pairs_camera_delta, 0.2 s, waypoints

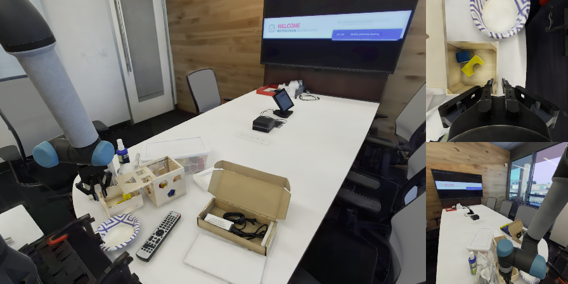R -454 212 881, 10 92 38, -76 32 -57, 22. Camera 650, -2 -89 -46

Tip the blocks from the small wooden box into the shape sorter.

position x=+1 y=+1 z=+2 grip=+1
